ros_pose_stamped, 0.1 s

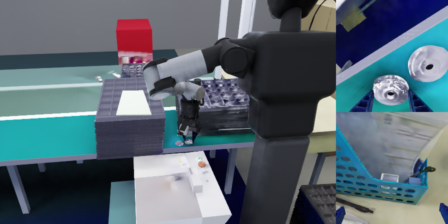R 444 -334 235, 79 19 -58, 26 -97 4, 103. L 204 305 14, 0 0 -100, 53 85 0, 39. Camera -939 559 813, 87 -11 -48, -13 -99 0
right_pose: {position: {x: 0.4437, y: -0.3341, z: 0.2354}, orientation: {x: -0.881, y: -0.124, z: -0.455, w: 0.041}}
right_gripper: {position: 0.1034}
left_pose: {position: {x: 0.2039, y: 0.3049, z: 0.0138}, orientation: {x: -0.277, y: -0.961, z: 0.000, w: 0.002}}
left_gripper: {position: 0.0391}

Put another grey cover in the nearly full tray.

left_pose: {position: {x: 0.2039, y: 0.3049, z: 0.0275}, orientation: {x: -0.277, y: -0.961, z: 0.000, w: 0.001}}
left_gripper: {position: 0.0253}
